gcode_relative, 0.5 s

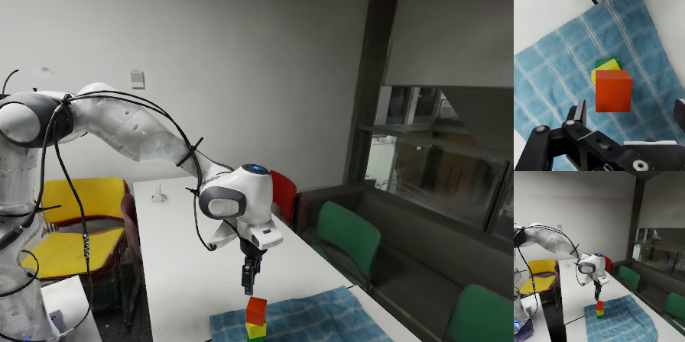R 504 -334 215, 3 1 -100, 81 59 3, 88. Camera 88 -798 749, 63 71 -31, 76 -65 4

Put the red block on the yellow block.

G91 G1 X0.1 Y-0.7 Z-0.8 A0.2 B-0.1 C0.0 S87.4
